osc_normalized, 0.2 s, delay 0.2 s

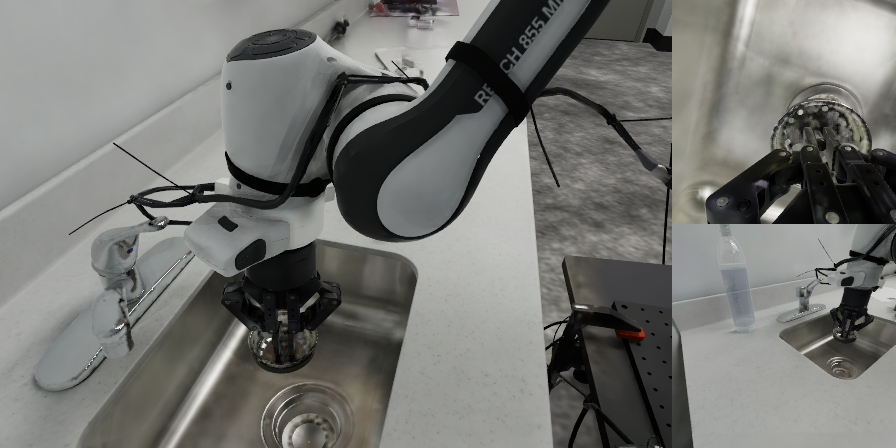R 596 97 -28, 3 0 -100, -97 -25 -3, 13. Camera 452 448 406, 18 -80 -58, -97 -23 0

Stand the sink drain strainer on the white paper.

[0.052, -0.280, 0.160, 0.001, 0.004, -0.085, 1.00]
